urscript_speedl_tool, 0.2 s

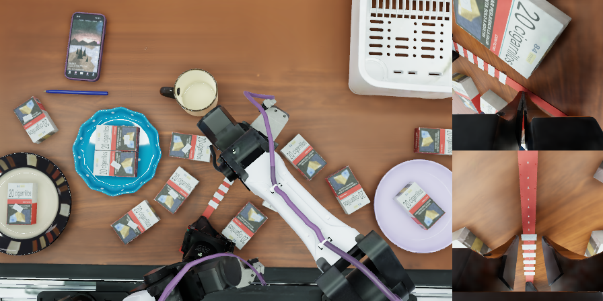R 12 829 33, 9 99 13, 83 0 -55, 34. L -67 828 -96, 29 86 43, -24 50 -83, 0. Camera 844, -2 100 8, 100 2 0

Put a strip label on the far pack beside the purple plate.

speedl(in_tool([0.002, 0.000, 0.000, -0.01, 0.01, 0.00]), a=5) # right
rq_move(229) # right
speedl(in_tool([0.006, -0.008, -0.009, 0.06, 0.02, 0.03]), a=5) # left
rq_move(255) # left
